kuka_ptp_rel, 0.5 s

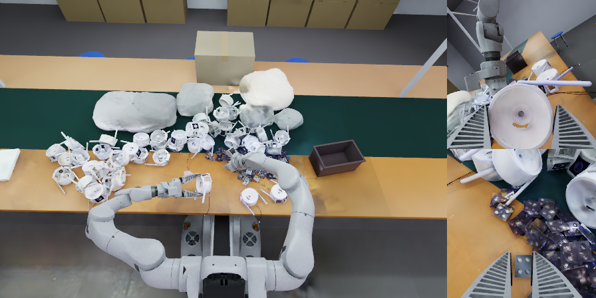R joints 10 -17 -136 -66 115 -21 1, 682 -21 22, 40 34 -85, 64 -77 -1, 33. L joints 11 67 125 -75 -31 -64 -12, 480 120 150, 29 -93 -24, -82 -12 -55, 104. Camera -92 16 1373, 55 -1 -83, 1 -100 2

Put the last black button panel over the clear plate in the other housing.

R: PTP_REL {A1 -0.40, A2 0.37, A3 -0.02, A4 0.78, A5 -0.05, A6 0.00, A7 0.30}
R: GRIP(33.5)
L: GRIP(63.5)
